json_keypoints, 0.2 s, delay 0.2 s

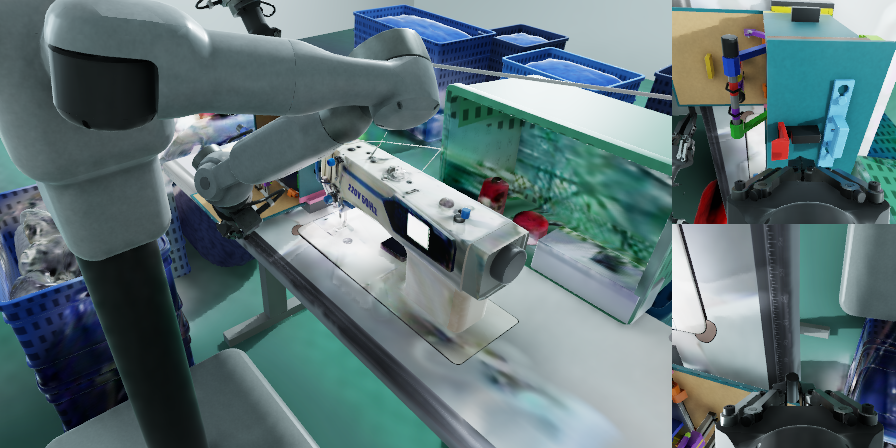R 271 103 28, 31 50 -81, -93 1 -36, 14. L 480 238 303, 15 -50 -85, 99 7 13, 0. Camera -124 -763 711, 50 65 -58, 80 -61 0
{"right": {"points": [233.1, 43.2, 125.3, 286.7, 102.5, 34.1, 254.9, 102.9, 22.1]}, "left": {"points": [461.7, 297.5, 405.8, 489.6, 238.4, 304.7, 469.9, 237.1, 302.0]}}

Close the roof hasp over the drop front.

{"right": {"points": [233.8, 43.0, 155.1, 284.0, 102.3, 62.7, 258.9, 102.6, 53.2]}, "left": {"points": [461.5, 297.6, 405.7, 489.4, 238.5, 304.6, 469.7, 237.1, 301.9]}}
